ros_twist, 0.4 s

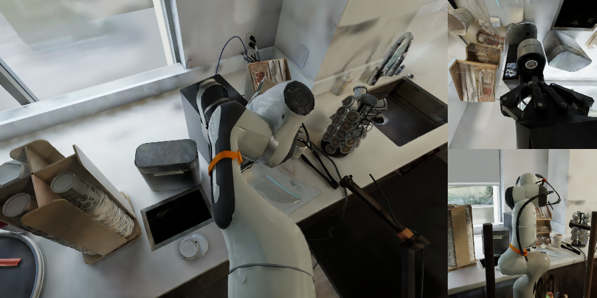R 614 -334 397, 60 -1 -80, 1 100 0, 3. Camera 197 -61 958, 51 -27 -82, -47 -89 0

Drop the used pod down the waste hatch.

twist: {linear: {x: 0.061, y: 0.012, z: -0.102}, angular: {x: 0.04, y: 0.22, z: -0.33}}
gripper: {position: 0.062}
